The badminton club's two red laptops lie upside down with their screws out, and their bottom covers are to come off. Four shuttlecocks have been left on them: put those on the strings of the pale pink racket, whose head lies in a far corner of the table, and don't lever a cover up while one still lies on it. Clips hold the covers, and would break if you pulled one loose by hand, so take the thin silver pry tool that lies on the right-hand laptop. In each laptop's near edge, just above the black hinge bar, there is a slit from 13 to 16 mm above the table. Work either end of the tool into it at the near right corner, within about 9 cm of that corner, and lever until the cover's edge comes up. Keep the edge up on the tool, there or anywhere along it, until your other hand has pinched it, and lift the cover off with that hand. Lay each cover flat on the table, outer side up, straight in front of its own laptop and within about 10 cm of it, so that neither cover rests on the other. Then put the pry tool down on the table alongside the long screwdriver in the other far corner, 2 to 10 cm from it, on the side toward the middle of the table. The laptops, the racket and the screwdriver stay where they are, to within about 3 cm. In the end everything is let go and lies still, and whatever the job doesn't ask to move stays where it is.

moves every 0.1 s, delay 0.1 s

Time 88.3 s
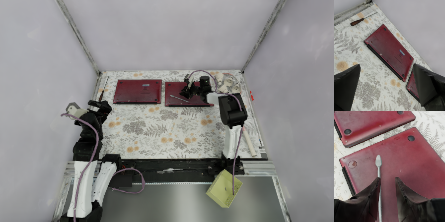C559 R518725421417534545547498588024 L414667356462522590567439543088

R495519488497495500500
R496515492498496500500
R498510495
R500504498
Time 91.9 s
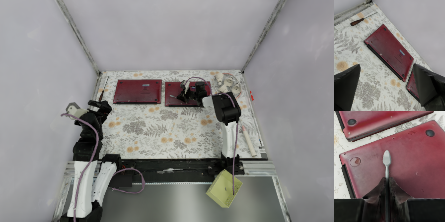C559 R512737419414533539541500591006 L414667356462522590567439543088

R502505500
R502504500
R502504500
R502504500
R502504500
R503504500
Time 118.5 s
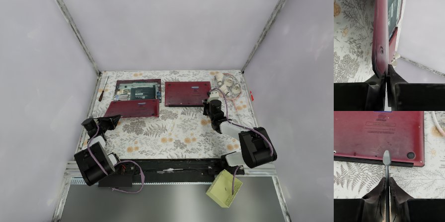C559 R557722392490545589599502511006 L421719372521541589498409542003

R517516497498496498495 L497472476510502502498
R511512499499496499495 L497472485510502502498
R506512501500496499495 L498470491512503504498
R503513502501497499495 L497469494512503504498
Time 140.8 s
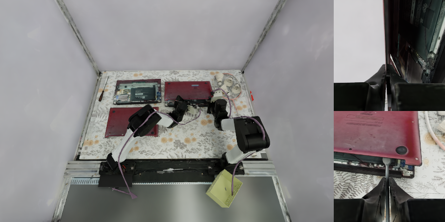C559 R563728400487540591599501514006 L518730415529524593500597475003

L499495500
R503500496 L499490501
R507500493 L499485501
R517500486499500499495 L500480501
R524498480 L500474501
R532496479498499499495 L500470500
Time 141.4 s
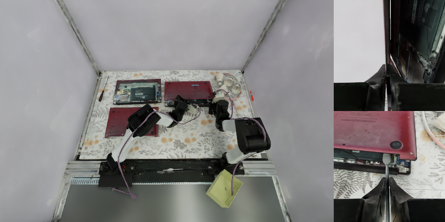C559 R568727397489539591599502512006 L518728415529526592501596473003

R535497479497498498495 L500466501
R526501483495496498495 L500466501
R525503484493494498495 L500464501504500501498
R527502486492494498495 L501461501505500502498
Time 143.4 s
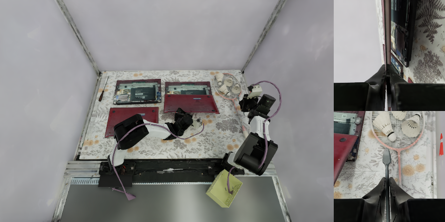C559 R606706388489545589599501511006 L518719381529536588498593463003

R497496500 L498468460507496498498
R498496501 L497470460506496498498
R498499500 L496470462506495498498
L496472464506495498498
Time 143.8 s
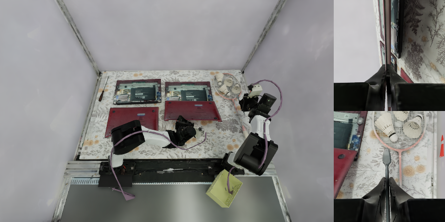C559 R605705388488545588599501513006 L519718366530537588499592461003

L495475469506495499498
L495477475506495500498
L495478481506495500498
L496476488506496500498
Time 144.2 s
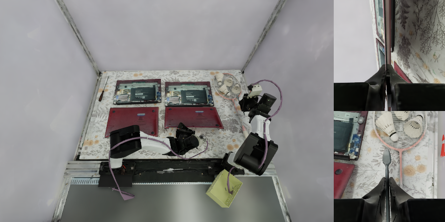C559 R605705388487546588599501514006 L518720356528539588499591459003

L498474491507496499498
L500472493507497499498
L501470493508497498498
L503470493508498498498
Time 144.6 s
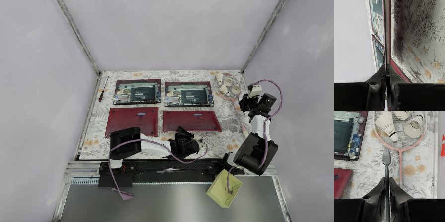C559 R605705388487546588599501514006 L517722352526541587499591458003

L504469494508498498498
L505469495508498498498
L505469496508498498498
L506468499508499498498
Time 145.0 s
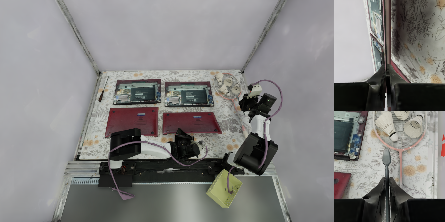C559 R605705388487546588599501514006 L516722349526541587500590457003

L506468501508499498498
L507467502508499499498
L507467503508499499498
L507467503509500499498
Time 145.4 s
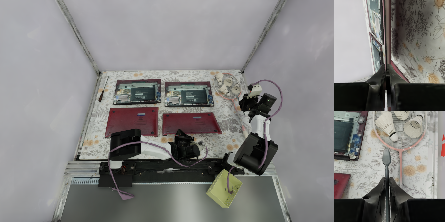C559 R605705388487546588599501514006 L516722349526542587500590457003

L507468503509500499498
L506469503508500499498
L506474503507500499498
L504483502505500500498
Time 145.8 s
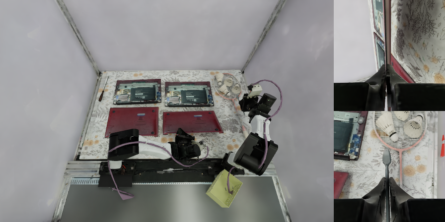C559 R605705388487545588599501514006 L518716349526537589502592461003

L501494502503500501498
L500502500
L500505500
L500506500
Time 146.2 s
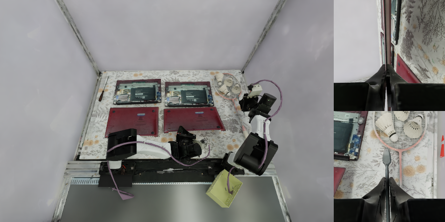C559 R605705388488545588599501514006 L518713350526534591502593465003

L500506499
L500506499
L499506499
L499506499
L499506499
L499506499
L500513500497501501498
L500519500496502501498
L500530501493502501498
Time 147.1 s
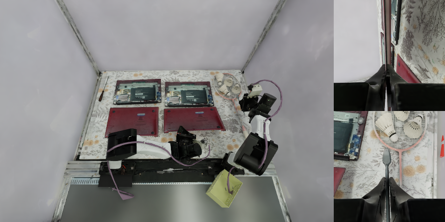C559 R605705388488545588599501514006 L518713350526534590503593464003

L500539501491503502498
L501543500490502501498
L501544498489502501498
L500541497490501500498
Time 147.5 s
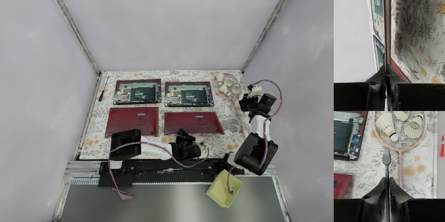C559 R605705388488545588599501514006 L519723348528541587500591458003

L500537497490501499498
L499536497490501500498
L498540496488501500516
L498543496487502500516
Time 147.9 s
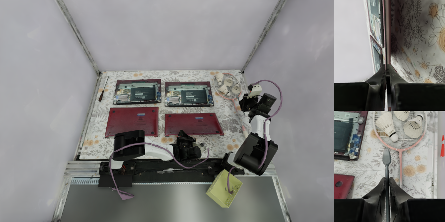C559 R605705388488545588599501514006 L520725348528540587501591458004

L497541496487502501514
L495531499490501502500
L496523500492500501500
L495522501492500502500
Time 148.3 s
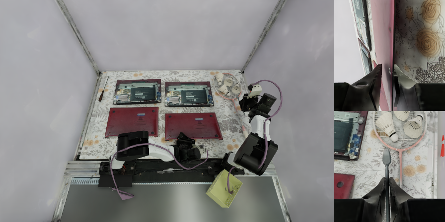C559 R605705388488545588599501514006 L520733346530547583502587450018

L495523502492500503500
L494523502492500503500
L494520503494500503500
L493516503495500504500
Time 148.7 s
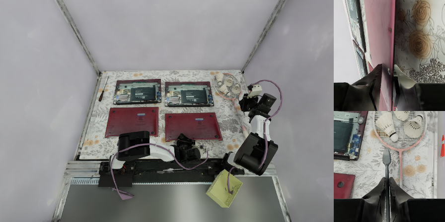C559 R605705388488545588599501514006 L520736345531550581503585447018

L493514504496500504500
L493514504496500504500
L493514504496500504500
L493514504496500504500
L493513503496500504500
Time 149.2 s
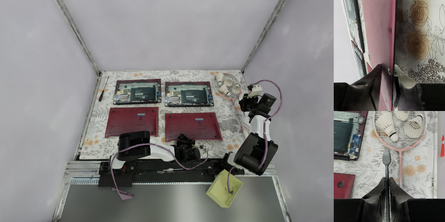C559 R605705388488545588599501514005 L520736346531551581502584446019

L494510502497500503500
L494508501498500502500
L495506500
L496505500
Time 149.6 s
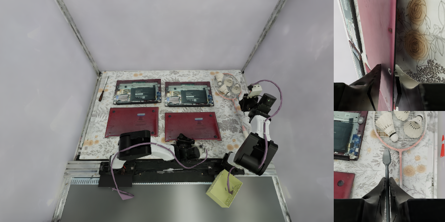C559 R605705388488545588599501514005 L519738346530553580500583445021

L498503500
L499502500
L499502500
L499502500
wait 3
L499501496
L499501493
R486501507498493501495 L499501488499499500500
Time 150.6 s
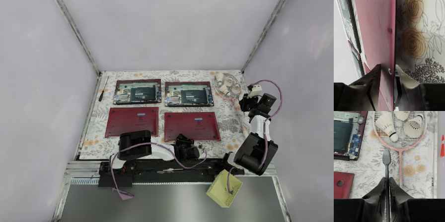C559 R605705388488545588599501514006 L519739346529553579500583444021

R472503513497486503495 L499501483
R471503514496486503495 L500500483
R464502516496482504495 L501499481499500499509
R461500516496480504495 L504497478
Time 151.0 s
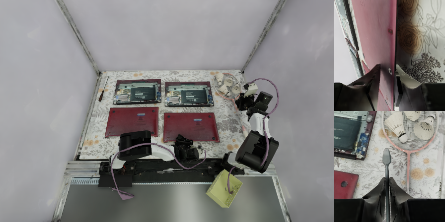C559 R599707391479548585597503522006 L517740345527555579499582443023

R465498514497481504495 L506496479
R460500514496479505495 L508494478500501497500
R456501512495478505495 L510493479500501497500
R460500510496481505495 L512492481500502496500
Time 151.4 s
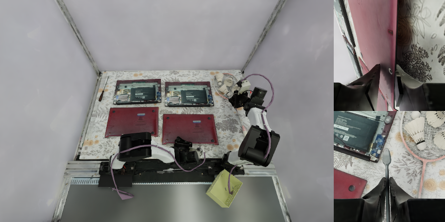C559 R589708395464551578592507538006 L515742341525556579498582442023

R456500508496479506495 L513491483501502496500
R455501506495479506495 L514490485501502496500
R460500506496481506495 L514489486501503496500
R455500504495479506495 L515483487501503495500
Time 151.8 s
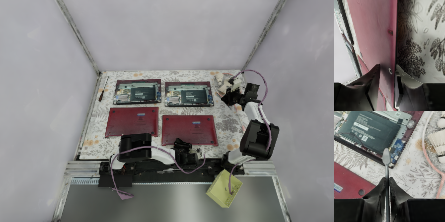C559 R577709398450553569584512553006 L514742340524557579499581442023

R453501501495478507495 L515477488501503495500
R457500501495480507495 L515475488501504495500
R453501499495479507495 L514463492501505494514
R452501496494479508495 L514451497502507493507
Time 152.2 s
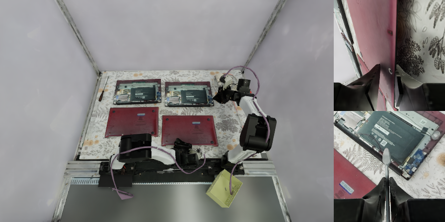C559 R566710399438554557574518565006 L514742339523557579498581441025

R456499496495481507495 L514447499503507493500
R453499495495480508495 L508445509505509492500
R452500492494479508495 L500449519507510494500
R456499493494481508495 L497456522507509495500
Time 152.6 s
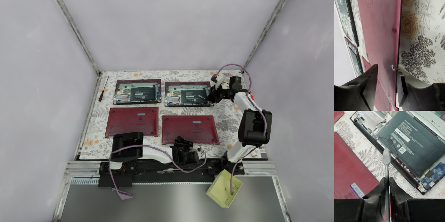C559 R554711399427553544562523575006 L514733340530558576499580440031

R453500490493480509495 L497456529508510493500
R452500486492479509495 L500457530509511491500
R455499487493481509495 L500460528509511490500
R453499484492480509495 L500457531510512489500
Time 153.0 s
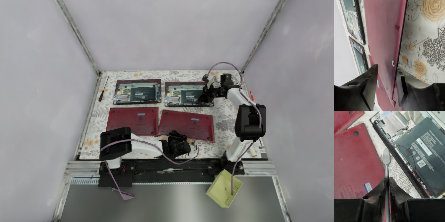C559 R541713397419552528547529583006 L506730350533557575497580440031

R453499481492480510495 L503455532510513488500
R456498482492481510495 L504456529510513489500
R454498479491481510495 L502454533511512489500
R454498477490480510495 L501454534512512489500
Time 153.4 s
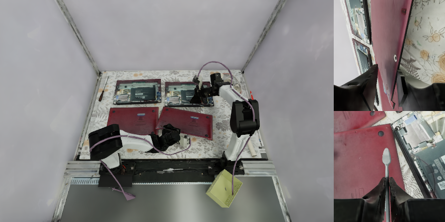C559 R529714394414549512532535588006 L501726358541556572497580440031

R457497478491482509495 L501456532512512490500
R458497476491482510495 L499454535513512489500
R462497474490484509495 L502454534513513489500
R469496478491486509495 L505455529513512490500
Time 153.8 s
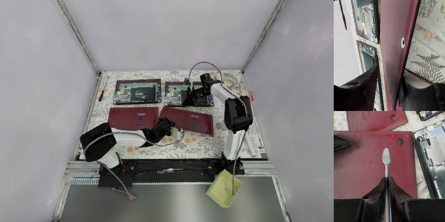C559 R518715389412547497518540590006 L495724367546554571497580441031

R474495482492489508495 L511459528514511491500
R480495484492491507495 L518462525514511492500
R485494488493493507495 L518464520513509492500
R489494490494494506495 L520470520512507494500
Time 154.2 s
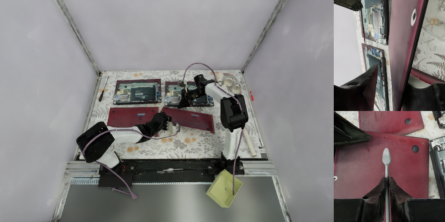C559 R511716385411544487509544589006 L493722374553550568497582442031

R492494492495495506495 L522472521512505494500
R493494492495496505495 L523474522512504494500
R493494493495497505495 L522470521512503494500
R493494494495497505495 L523464523513503492500
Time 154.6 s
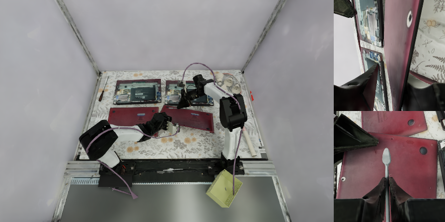C559 R511715385411543485507545589006 L494726375553554566493580440031

R494495494496497505495 L525458525515502491500
R496497495497498503495 L526457526515502490500
R498498496498499502495 L526457526515502491500
R499498498 L526457526515502490500
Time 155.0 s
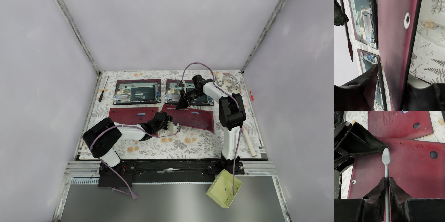C559 R509714383410539482503549587006 L495728376553554565493579440031

L524454524516502490500
L523454523516502490500
L522453521516502490500
L521452521516502490500
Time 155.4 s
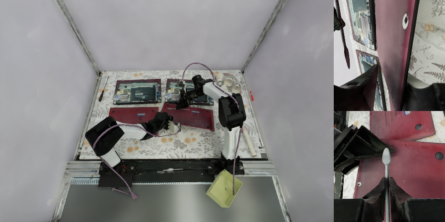C559 R509714383409538481503549587006 L496729377553555565493579439031

L521452521516502490500
L522452521516502490500
L521452521516502490500
L522452521516502490500
L522452521516502490500
L522452521516502490500
L521452521516502490500
L521452521516502490500
L521452521516502490500
L500500500500500500500
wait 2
L503492503503500499500
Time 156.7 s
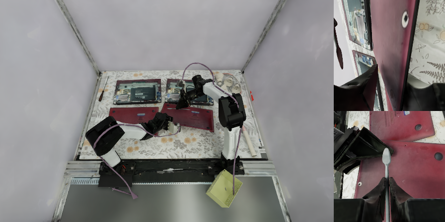C559 R509714383409538482503549587006 L494732376552559562492576436031

L507485505506501498500
L508484505506501498500
L508484505506501498500
L508481504511501497500
L508478503516501496500
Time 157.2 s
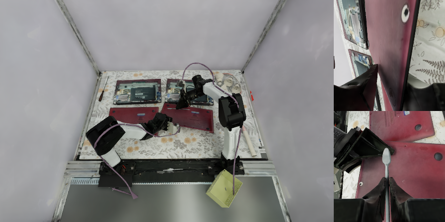C559 R509714383409538482503549587006 L494732376552558563491577436031

L507478502520501496500
L507479499521501496500
L508480497521501496500
L507482497521501496500
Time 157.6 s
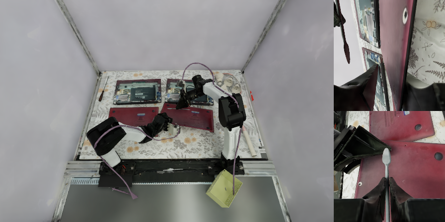C559 R509714383409538482503549587006 L495728376553545572493586450031

L506483497521501496500
L506482497521501496500
L506484498517501496488
L505487498512501497488
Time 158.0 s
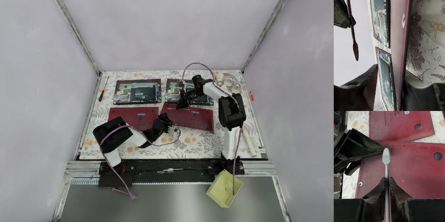C559 R509714383410539482503549587006 L496726376554533578493593465028

L504490498508501497482
L504492497505501497490
L503497496504501498491
L503501495
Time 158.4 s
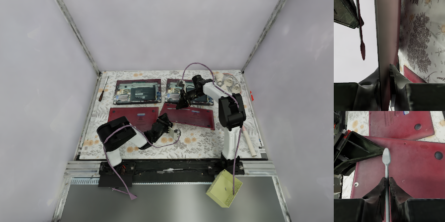C559 R509714383410539482503549587006 L496725376554528579495595469010

L503500495503501499490
L503494498503500498493
L504490499504500497500
L505483502506500497500
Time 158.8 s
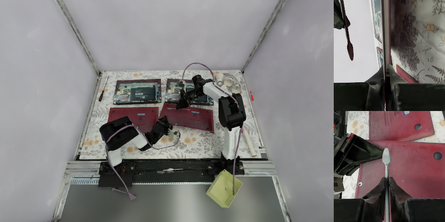C559 R509714383410539482503549587006 L496729374554532578493594466003

L505483502506500497500
L505484502506500497500
L504484502506500497498
L504484502506500497498
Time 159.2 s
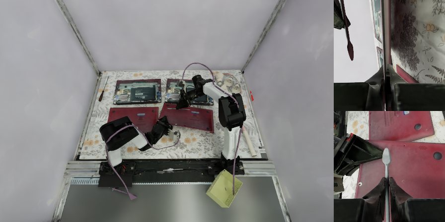C559 R509714383410539482503549587006 L496729374554532578493594466003

L504484503506500497498
L504485503505500497498
L504485503505500497498
L504486503505500497498
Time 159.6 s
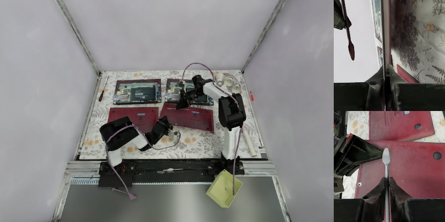C559 R509714383410539482503549587006 L496729374554532578493594467003

L503487503504500497498
L503488503504501496498
L503489503503501496498
L503489503503501496498
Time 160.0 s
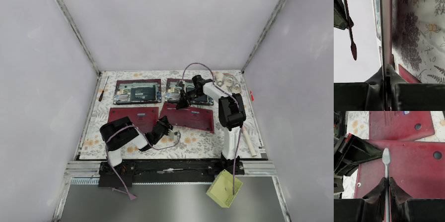C559 R509714383410539482503549587006 L496728374554531579492595468003

L503490502502501496498
L503490502502501496498
L503491502502501496498
L504491502502501496498
L504491501502501496498
L505491501502501496498
L505491501502501496498
L505491501502501496498
L504491501502501496498
L504491501502501496498
L506491495503499496498
L508490490503497496498
L510491483504494495498
L513494476505492494498
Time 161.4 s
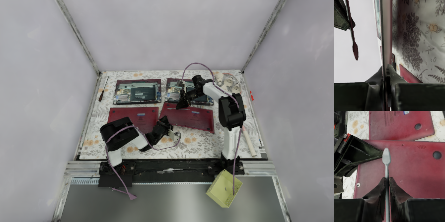C559 R509714383410539482503549587006 L497727372553529579492595470003

L514498474505490494498
L513503476504488492498
L511506480504485491498
L508506482503484491498
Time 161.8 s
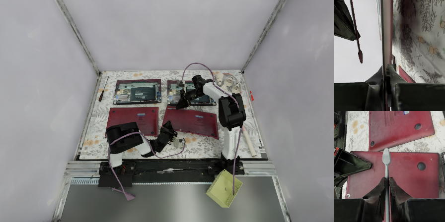C559 R509714383410539482503549587006 L503728363551525582492597475003

L502504488502486492498
L498504491502486492498
L495505493502486493498
L494508495501486495498
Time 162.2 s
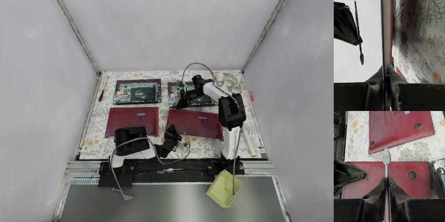C559 R509714383410539482503549587006 L508727358549520585499598478003

L491509497497488498514
L488509500492490500512
L486512502488490501515
L482526499483493506506
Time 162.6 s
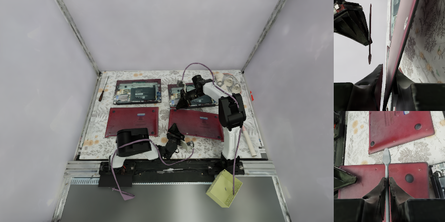C559 R509714383410539482503549587006 L511719358547512588511597481016

L479544498479495512510
L477557496476496517507
L477561496475497518511
L476561497474497518507
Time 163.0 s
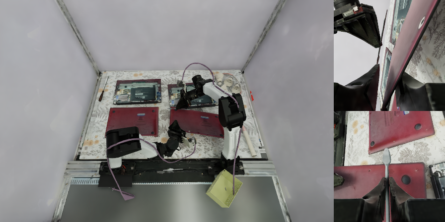C559 R509714383410539482503549587006 L512716358547518586516595472027

L476560496474497517511
L474560495474497517506
L473560494473497517510
L472560493473497517507
